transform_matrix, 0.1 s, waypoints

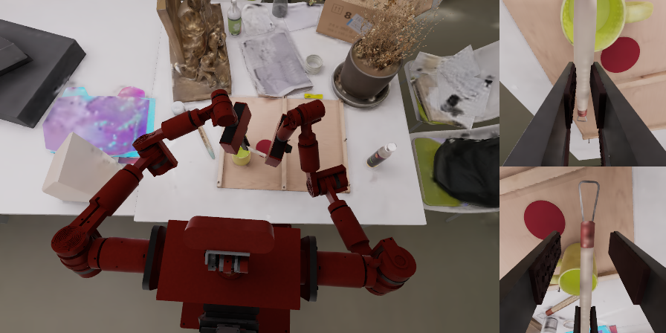R 399 -102 177, 4 13 -99, -97 25 0, 40. L 422 -5 178, -7 -26 -96, 97 -25 0, 11. Camera -2 -32 1166, 33 1 -94, 6 -100 1
right matrix: -0.245 -0.969 0.037 0.399 -0.960 0.248 0.127 -0.102 -0.132 -0.005 -0.991 0.177; gripper: 0.040
left matrix: 0.241 0.968 -0.070 0.422 0.933 -0.251 -0.258 -0.005 -0.267 -0.003 -0.964 0.178; gripper: 0.011

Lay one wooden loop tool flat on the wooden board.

right matrix: -0.245 -0.969 0.036 0.400 -0.961 0.248 0.126 -0.095 -0.131 -0.004 -0.991 0.171; gripper: 0.041
left matrix: 0.244 0.967 -0.072 0.423 0.932 -0.254 -0.260 -0.004 -0.270 -0.004 -0.963 0.178; gripper: 0.000
